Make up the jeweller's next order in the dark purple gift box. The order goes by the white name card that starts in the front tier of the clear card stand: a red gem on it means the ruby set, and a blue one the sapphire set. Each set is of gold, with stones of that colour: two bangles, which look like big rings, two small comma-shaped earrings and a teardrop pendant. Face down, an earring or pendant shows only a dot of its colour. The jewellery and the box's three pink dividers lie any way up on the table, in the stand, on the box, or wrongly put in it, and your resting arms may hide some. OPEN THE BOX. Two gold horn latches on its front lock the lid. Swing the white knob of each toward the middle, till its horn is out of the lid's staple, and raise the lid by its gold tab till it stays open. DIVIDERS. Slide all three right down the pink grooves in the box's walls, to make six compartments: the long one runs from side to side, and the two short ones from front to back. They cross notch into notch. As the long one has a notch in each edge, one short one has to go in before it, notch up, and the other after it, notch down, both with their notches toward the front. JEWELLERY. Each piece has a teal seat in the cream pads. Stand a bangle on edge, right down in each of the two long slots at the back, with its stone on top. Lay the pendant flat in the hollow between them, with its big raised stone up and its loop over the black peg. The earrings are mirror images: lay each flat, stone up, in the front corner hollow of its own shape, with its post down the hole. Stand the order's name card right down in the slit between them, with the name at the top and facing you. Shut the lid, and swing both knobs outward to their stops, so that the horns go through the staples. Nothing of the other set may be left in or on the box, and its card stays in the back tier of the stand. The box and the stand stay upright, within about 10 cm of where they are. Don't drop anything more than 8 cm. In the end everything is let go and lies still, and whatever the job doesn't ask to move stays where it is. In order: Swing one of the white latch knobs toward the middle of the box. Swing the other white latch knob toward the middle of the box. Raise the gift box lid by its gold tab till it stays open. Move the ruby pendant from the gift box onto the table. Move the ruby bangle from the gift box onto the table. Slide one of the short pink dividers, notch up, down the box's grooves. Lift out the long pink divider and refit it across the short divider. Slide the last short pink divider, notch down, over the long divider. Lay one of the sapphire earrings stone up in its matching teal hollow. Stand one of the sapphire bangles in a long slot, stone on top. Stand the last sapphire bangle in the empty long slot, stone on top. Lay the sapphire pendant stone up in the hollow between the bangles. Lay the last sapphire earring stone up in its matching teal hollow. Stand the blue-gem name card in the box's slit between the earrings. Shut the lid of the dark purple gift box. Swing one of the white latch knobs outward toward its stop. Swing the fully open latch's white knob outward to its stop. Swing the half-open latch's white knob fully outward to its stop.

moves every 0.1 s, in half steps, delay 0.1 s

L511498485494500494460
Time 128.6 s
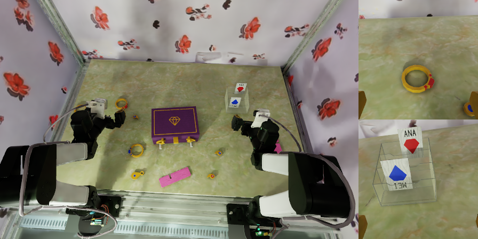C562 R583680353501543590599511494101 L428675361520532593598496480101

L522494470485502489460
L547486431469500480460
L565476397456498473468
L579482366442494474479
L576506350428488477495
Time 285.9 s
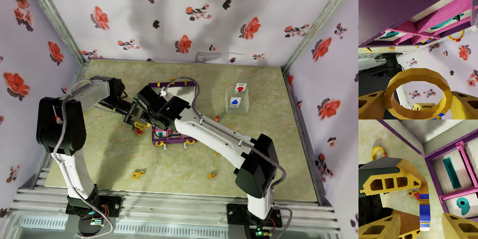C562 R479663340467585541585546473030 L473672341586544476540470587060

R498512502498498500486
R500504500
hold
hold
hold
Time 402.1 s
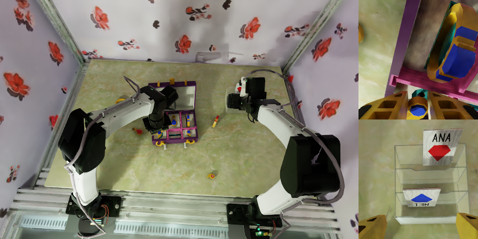C562 R573676372501579561600502495064 L479687337498600503593501538018

L506494506504500496500
L506494506
L506494506
L506494506
L504494504
L504494502
L504494502
L504494502
L502496502
L500496498
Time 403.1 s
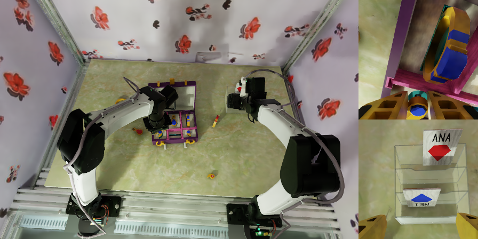C562 R573676372501579561600502495064 L480687338500600505593499538018

L500496498
L500496498
L500496498
L500496498
L500496498
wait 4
L502498498
L504496496500502500500
L504494496
L504494496
L504494496
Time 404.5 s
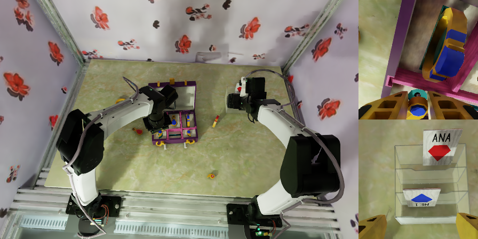C562 R573676372501579561600502495064 L480686338500600505593498538018

L504496496
L502496496
L504496496
L502498496
L502500496
L500504496496502502500
L498508496
L498512496494500504500
L498516496494500504500
L496518496494500504500
L496520496492500505500
L496520496492500505500
L496520496492500505500
L496520496492500505500
L496520496492500505500
L496520496492500505500
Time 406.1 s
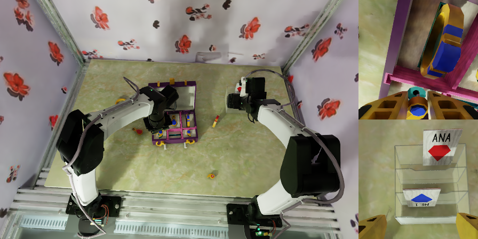C562 R573676372501579561600502495064 L481686338500600505593498537018

L498518496494502504500
L500512496
L500512496
L498512496
L498512498
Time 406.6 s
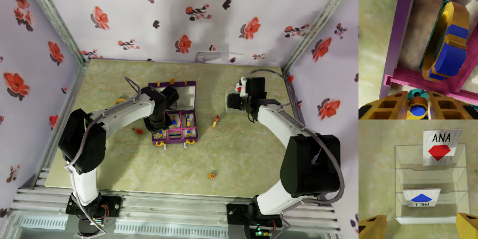C562 R573676372501579561600502495064 L481687338499600504593500537018

L498512498
L500512496498500502514
L500512496498500502507
L500512500
L502512504
